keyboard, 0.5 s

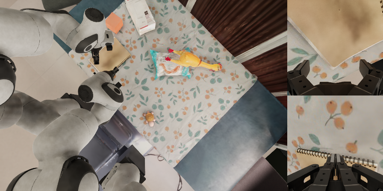R -166 926 191, 17 88 44, -74 41 -54, 1. L -273 916 283, -27 94 -19, 20 -14 -97, 85. Camera 974, 0 100 6, 100 0 0

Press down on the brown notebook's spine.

R> f6 x1 L> a1 f23 s2 k1 j1 x1
